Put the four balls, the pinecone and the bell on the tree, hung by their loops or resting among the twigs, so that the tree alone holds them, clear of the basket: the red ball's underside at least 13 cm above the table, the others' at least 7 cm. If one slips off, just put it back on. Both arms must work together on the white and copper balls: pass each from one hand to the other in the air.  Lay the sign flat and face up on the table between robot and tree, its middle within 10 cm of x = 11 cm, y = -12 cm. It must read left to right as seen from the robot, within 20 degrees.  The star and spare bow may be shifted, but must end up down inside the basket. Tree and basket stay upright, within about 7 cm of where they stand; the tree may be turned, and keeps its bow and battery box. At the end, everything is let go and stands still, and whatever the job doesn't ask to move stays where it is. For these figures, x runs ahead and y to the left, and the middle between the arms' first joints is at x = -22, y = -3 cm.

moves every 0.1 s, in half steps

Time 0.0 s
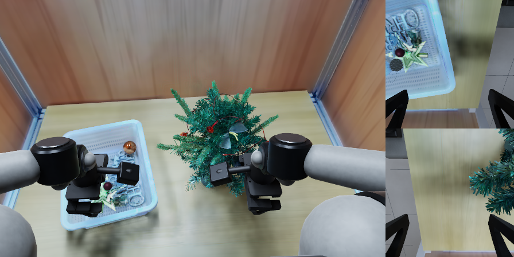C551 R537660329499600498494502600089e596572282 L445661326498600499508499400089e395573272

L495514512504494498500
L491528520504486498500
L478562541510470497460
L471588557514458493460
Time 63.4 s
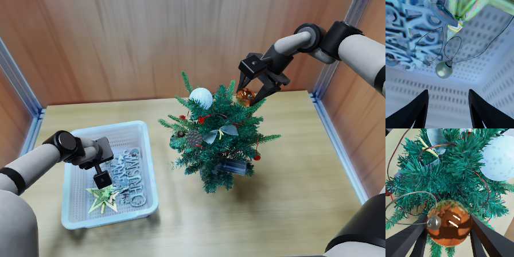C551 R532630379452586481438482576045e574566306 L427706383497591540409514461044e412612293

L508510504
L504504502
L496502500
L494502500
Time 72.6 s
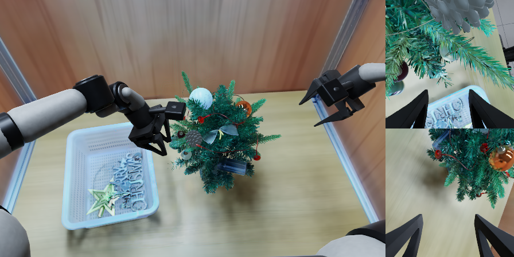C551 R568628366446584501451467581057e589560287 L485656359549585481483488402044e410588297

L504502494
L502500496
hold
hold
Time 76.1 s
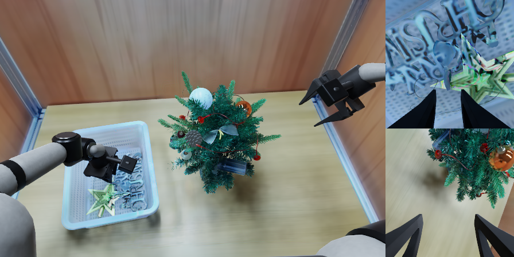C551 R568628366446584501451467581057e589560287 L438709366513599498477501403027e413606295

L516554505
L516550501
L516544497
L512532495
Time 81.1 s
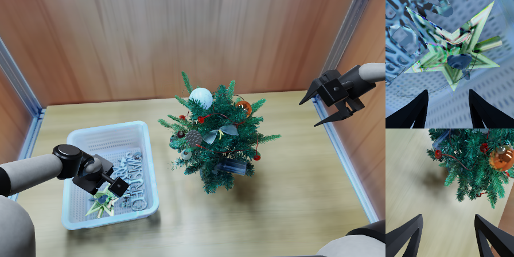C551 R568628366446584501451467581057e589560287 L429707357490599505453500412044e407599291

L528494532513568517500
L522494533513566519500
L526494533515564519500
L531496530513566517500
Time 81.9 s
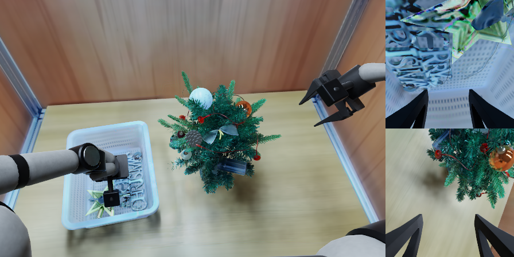C551 R568628366446584501451467581057e589560287 L439704370485591538402492481044e413596297

L506502504502512504500
L500502498
hold
L498502496
hold
L500502496
hold
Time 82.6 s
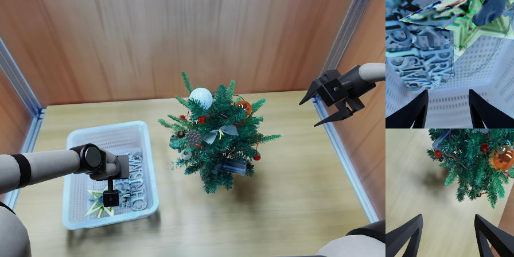C551 R568628366446584501451467581057e589560287 L439704370485591539402491485044e414596297

hold
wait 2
L504512508498504506500
L509526514497506510500
L515536523497506510500
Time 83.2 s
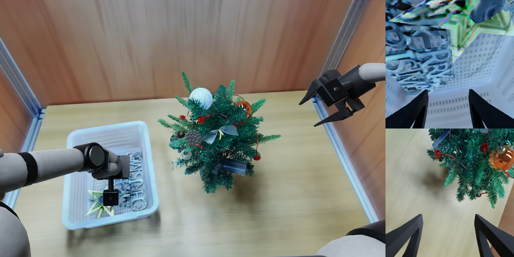C551 R568628366446584501451467581057e589560287 L439706371483591539402487487044e416597299

L517544521498506508500
L507544516498502506500
L503540512
L504528508
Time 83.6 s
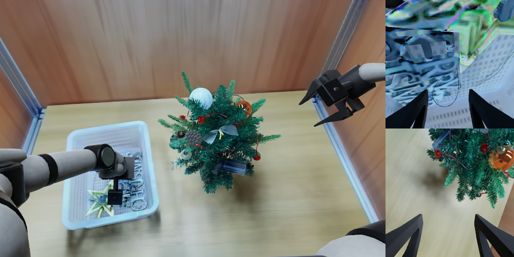C551 R568628366446584501451467581057e589560287 L439714376479590538402482490044e424604303

L504520504
L504512500500500498474
L504508500500500498474
L502504500500500498485
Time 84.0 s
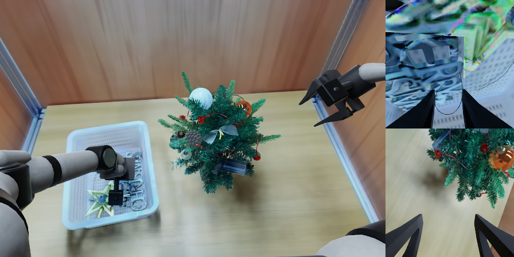C551 R568628366446584501451467581057e589560287 L440716376480590538402482490029e425605303

L502504500500500498491
L502504498500500498491
L500504498500498498491
L500504498
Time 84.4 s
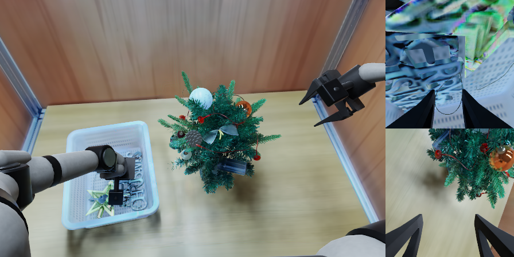C551 R568628366446584501451467581057e589560287 L440716376480590538402483490029e425605303

L500504498
L500504498
L500504496
L498488504512500503490
L497472512522500505490
L493454520534500508490
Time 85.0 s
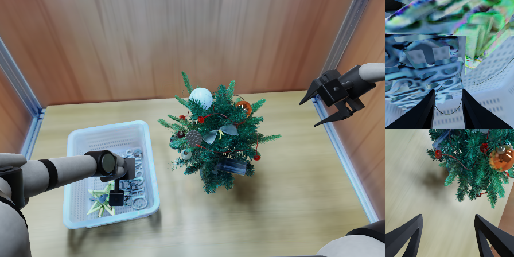C551 R568628366446584501451467581057e589560287 L440713377479586547402483488029e422605301

L490440530544500510490
L486434533549500513490
L484434531551498513490
L484440535548498510490
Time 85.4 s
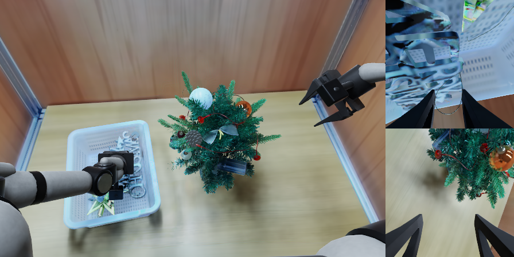C551 R568628366446584501451467581057e589560287 L439702383475566570403481483029e417604298

L488450535544498508490
L489452525522498505490
L483452513498498502490
L486438509486498499490
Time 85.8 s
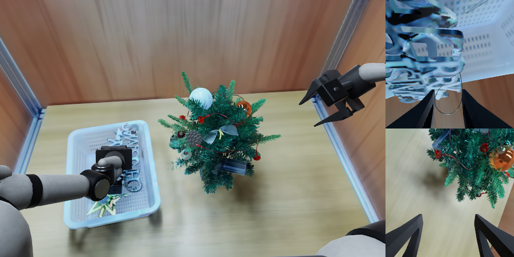C551 R568628366446584501451467581057e589560287 L438696386473555579404481480029e416603297

L481424513484498499490
L484424503480500497490
L486424497480502497490
L485414481482508497490
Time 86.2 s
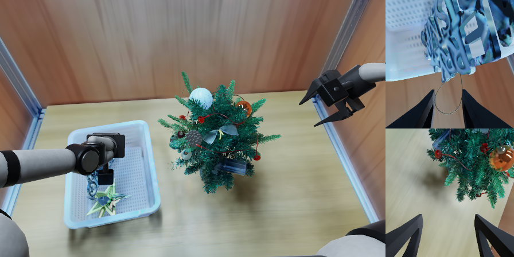C551 R568628366446584501451467581057e589560287 L435682385475568569403480484029e411587295

L488406467484512497490
L484406455482514499490
L485416451480512499490
L499418444482518499490
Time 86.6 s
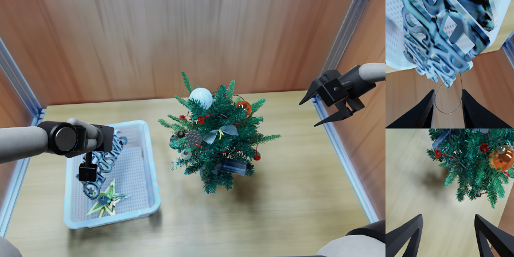C551 R568628366446584501451467581057e589560287 L433666375483578561402481497029e405571287

L515420437480526499490
L546440416478536499490
L573452408478542499490
L595470409478538501490
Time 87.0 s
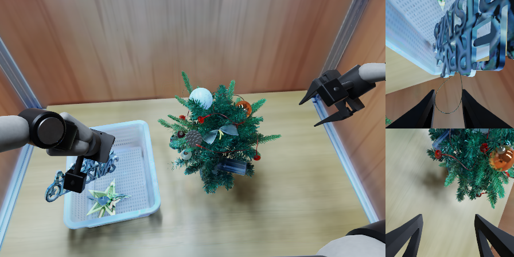C551 R568628366446584501451467581057e589560287 L441657360496586550404483521029e404560279

L598476421482532503490
L606484427486528503490
L610494424484528503490
L610516430494534502490e524500535
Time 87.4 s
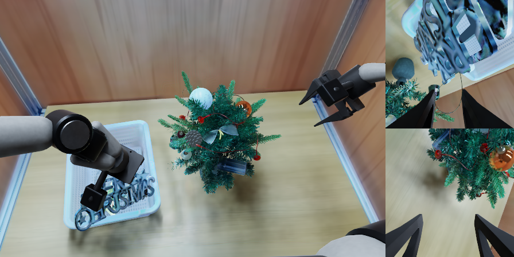C551 R568628366446584501451467581057e589560287 L464656343506592538412487545029e407558282

L605532439504538500490e524514539
L603554447512540499490
L607564453518540495490
L607574445518540493490
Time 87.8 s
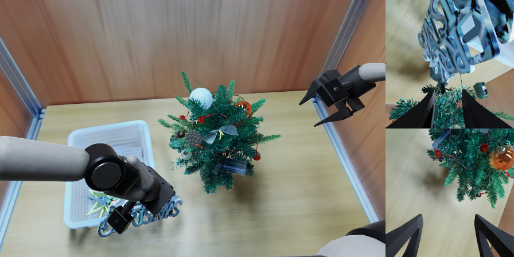C551 R568628366446584501451467581057e589560287 L483667333518589543427483566029e412566291

L609572440518540493490
L609562444526536491490
L605562443535534490490
L599558439532532492490
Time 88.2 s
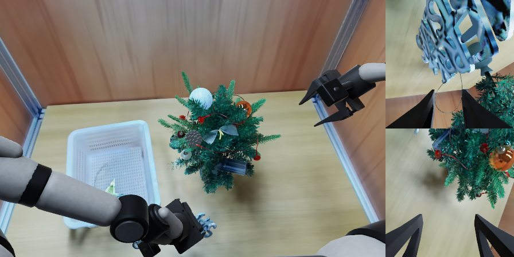C551 R568628366446584501451467581057e589560287 L504681321535578552445472579029e420582301

L599552441530530492490
L576532462524522491490
L551520473516514493490e551530523
L520506491508504496490e533502516
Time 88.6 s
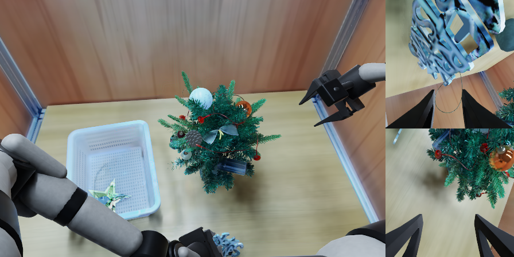C551 R568628366446584501451467581057e589560287 L517689312546569555455464582029e429594305

L508496506506500500490
L503490514
L499494512
L499494510
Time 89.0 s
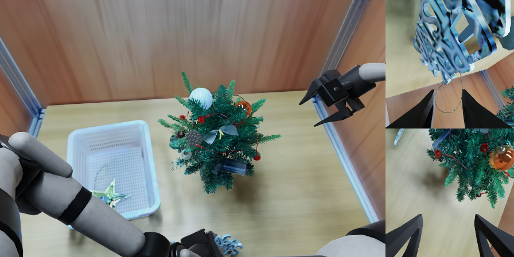C551 R568628366446584501451467581057e589560287 L518689312546569556455464582029e431594306

L499494510
L500496506
L500496504
hold
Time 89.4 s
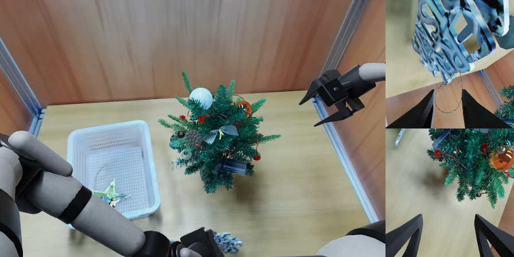C551 R568628366446584501451467581057e589560287 L517688313545568557455462581029e431594306

hold
hold
hold
L500512500
L500524500
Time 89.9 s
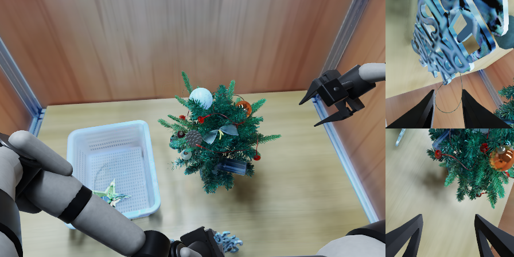C551 R568628366446584501451467581057e589560287 L517688313545568557455462581029e431594307

L500534504500502500490
L502538504498504502490
L503532514494508508490e529496514
L503528520487510513490e533482518
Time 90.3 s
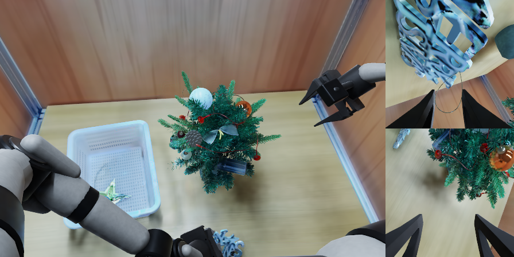C551 R568628366446584501451467581057e589560287 L517696317543571555457462582029e434596308

L504522530489514515490
L496524532489514517490
L494528530489514515490
L499530528489514513490
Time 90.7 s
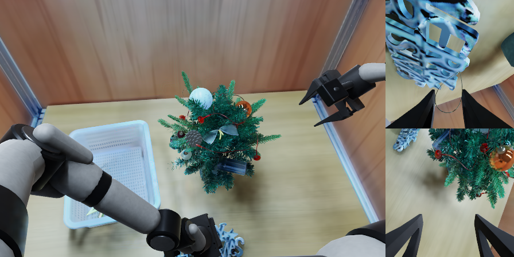C551 R568628366446584501451467581057e589560287 L517700323539579546468464588029e440593310

L497534526489516513490
L499534522487518511490
L499536520487520511490
L497538520489520509490
